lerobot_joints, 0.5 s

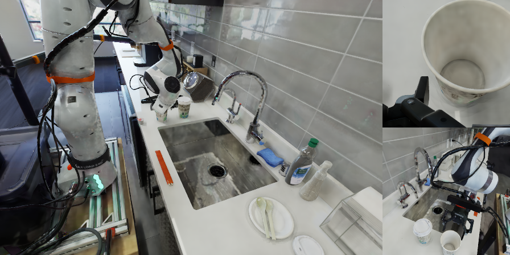R joints 6 9 29 -147 100 151 32, 350 340 90, 4 70 -72, 100 -5 0, 88. Camera 126 -602 628, 33 76 -56, 93 -36 6
{"j1.pos": 6.5, "j2.pos": 9.1, "j3.pos": 29.2, "j4.pos": -147.4, "j5.pos": 100.4, "j6.pos": 150.7, "j7.pos": 32.1, "grip.pos": 100}

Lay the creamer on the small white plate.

{"j1.pos": 10.6, "j2.pos": -10.0, "j3.pos": 36.4, "j4.pos": -154.2, "j5.pos": 73.2, "j6.pos": 154.5, "j7.pos": 62.1, "grip.pos": 66}
